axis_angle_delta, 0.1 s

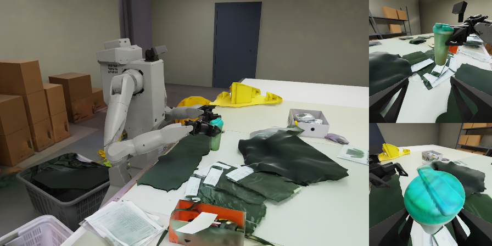R 566 -125 268, 49 81 -31, 86 -52 0, 68. L 511 67 229, 54 -83 -16, -84 -55 1, 89. Camera 928 -1651 881, -32 88 -34, 94 34 0

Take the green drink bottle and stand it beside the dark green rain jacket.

right position: 0.3 3.7 0.6; rotation: 0.18 -0.21 0.96 2.2; gripper: 2.8
left position: 0.7 -0.5 -0.3; rotation: 0.68 -0.34 -0.65 1.3; gripper: 9.0
